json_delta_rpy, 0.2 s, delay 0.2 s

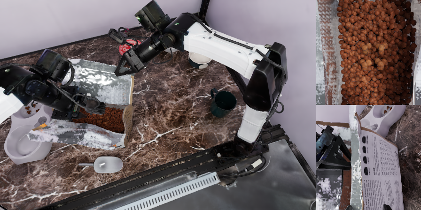R 321 -47 260, -4 85 -52, 65 -38 -66, 31. L 256 100 190, 0 -32 -95, -88 46 -15, 29. Camera -72 -34 790, 41 -15 -90, -32 -95 1

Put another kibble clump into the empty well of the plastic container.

{"left": {"position": {"x": 0.3, "y": -1.2, "z": -4.7}, "grip": 0.30}}
